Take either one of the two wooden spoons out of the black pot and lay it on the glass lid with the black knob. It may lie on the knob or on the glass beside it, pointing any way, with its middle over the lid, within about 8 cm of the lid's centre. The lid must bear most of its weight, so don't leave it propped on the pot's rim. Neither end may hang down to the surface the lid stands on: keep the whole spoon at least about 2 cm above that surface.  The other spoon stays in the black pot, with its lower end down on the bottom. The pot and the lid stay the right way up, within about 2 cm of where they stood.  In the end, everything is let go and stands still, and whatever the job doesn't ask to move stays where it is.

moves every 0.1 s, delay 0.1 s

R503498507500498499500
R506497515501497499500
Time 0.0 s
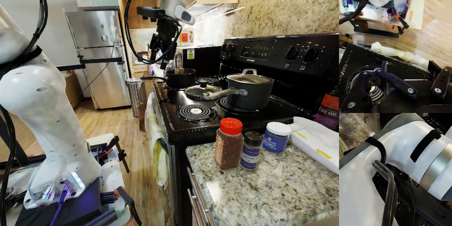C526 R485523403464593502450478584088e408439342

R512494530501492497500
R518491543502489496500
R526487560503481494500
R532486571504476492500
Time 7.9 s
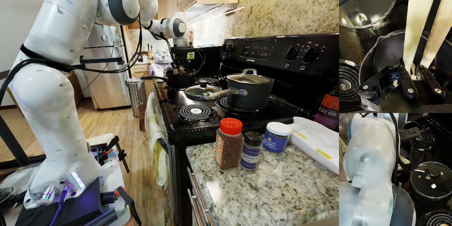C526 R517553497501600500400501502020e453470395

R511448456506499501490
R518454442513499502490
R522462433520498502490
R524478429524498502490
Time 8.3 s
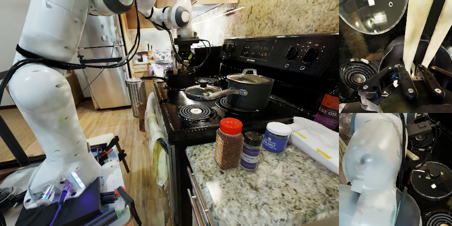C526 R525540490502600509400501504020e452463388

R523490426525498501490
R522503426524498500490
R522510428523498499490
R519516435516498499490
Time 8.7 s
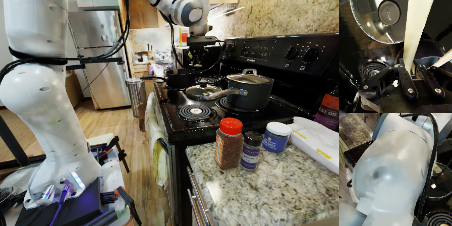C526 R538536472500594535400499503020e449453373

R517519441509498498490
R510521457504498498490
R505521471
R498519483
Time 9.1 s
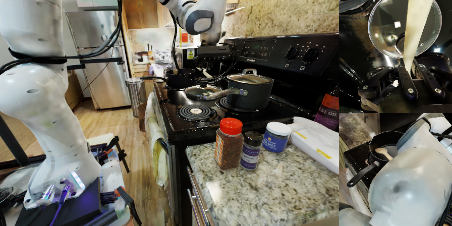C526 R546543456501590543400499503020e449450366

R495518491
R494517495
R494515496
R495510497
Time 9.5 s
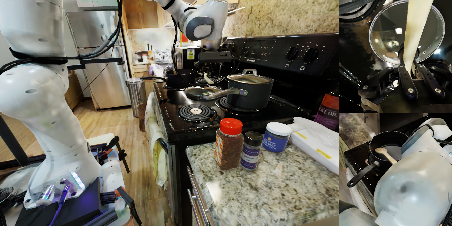C526 R547548453501590543400499503020e450451366

R495505497
R494501498
R494500498
R494499498
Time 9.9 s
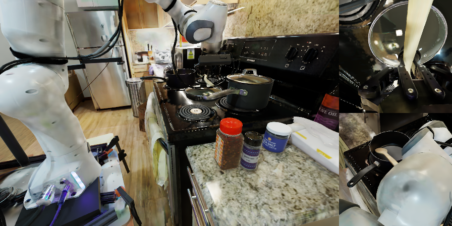C526 R547550453501590544400499503020e451451366

R494499497
R495498496
R496497496
R497497496
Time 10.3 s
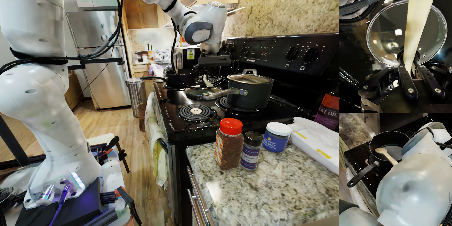C526 R546551453501589545400500502020e451451366

R498497497
hold
hold
hold
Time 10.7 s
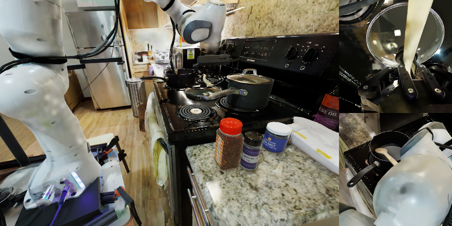C526 R545550452501589545400500502020e449450365

R501501501
R501501501
R501501501
R501501501
R501501501
R501501501
R501501501
R501501501500500501530
R501501501500500501530
R501500501500500500530
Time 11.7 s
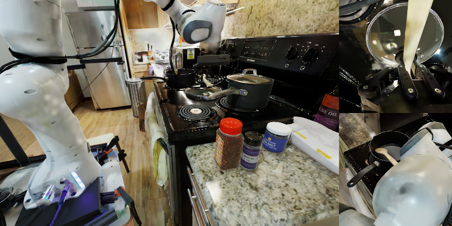C526 R545550452501589545400500502025e449450365

R501500501500500500521
R501495501500500500511
R502489501
R502478501
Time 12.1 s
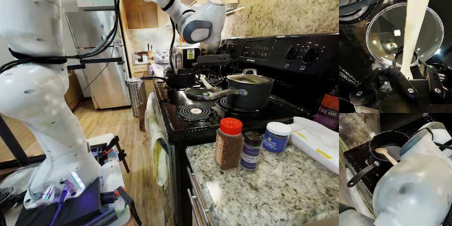C526 R545550452501589545400500502051e449450365

R501467500
R499456497
R498448493
R498450487
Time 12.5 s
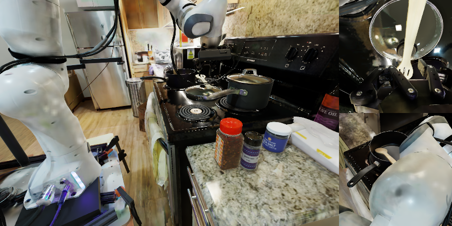C526 R546542453501589546400501501051e448449364

R498456482497501501500
R498468480496502501500
R498478481496502501500
R498488485496502501500
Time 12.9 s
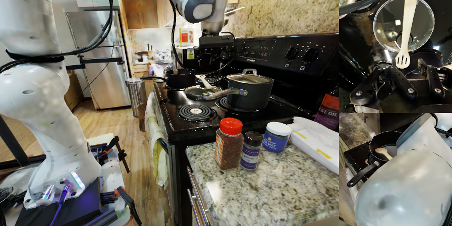C526 R546530451501588547400501501051e444447362

R498494489496501501500
R498497491496501501500
R499498492496501501500
R499498492496501501500
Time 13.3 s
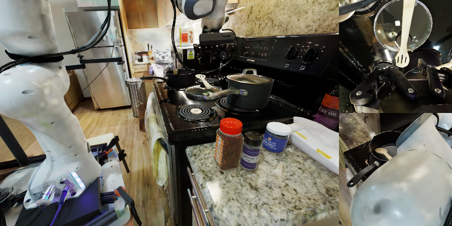C526 R546528449501588547400501501051e443446361

R499498492496501501500
R499497494497501501500
R500496497
R500497499
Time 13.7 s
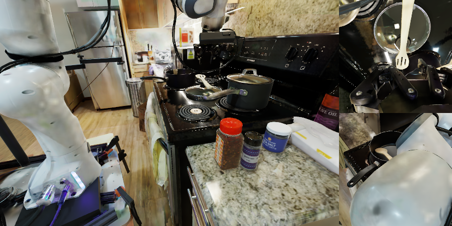C526 R545528448501589545400500502051e442446361

hold
hold
hold
hold
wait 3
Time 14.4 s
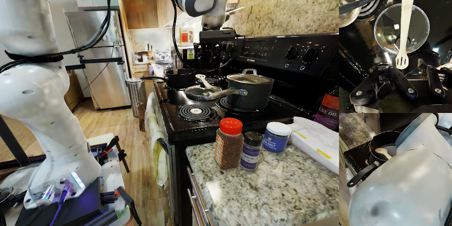C526 R545527447501590544400500502051e442446361

hold
hold
hold
hold
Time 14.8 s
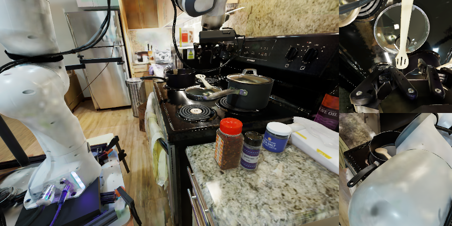C526 R545527447501590544400500502051e442446361

hold
hold
hold
hold
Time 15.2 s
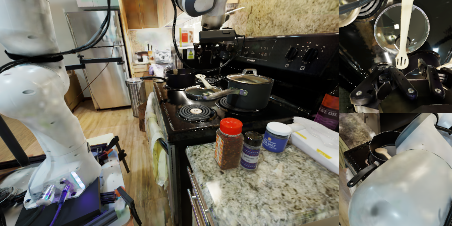C526 R545527447501590544400500502051e442446361

hold
hold
hold
hold
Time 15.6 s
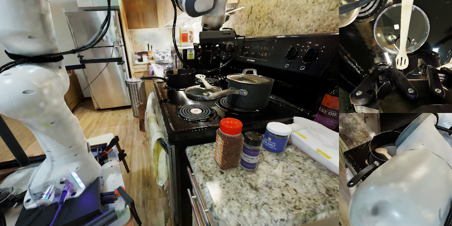C526 R545528447500590544400500502051e442446361

done
